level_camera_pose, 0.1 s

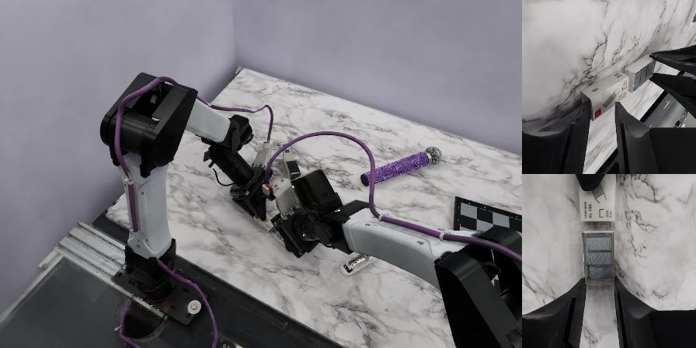R 69 703 351, -40 83 39, 70 0 71, 28. L -5 704 426, 64 69 -34, 52 -71 -48, 25. Camera 726, 0 79 61, 100 1 0
R517676338460583539570500571028 L499676356564569466552429452025

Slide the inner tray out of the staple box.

R518676337460583538570500571026 L499676356564569466551429452026
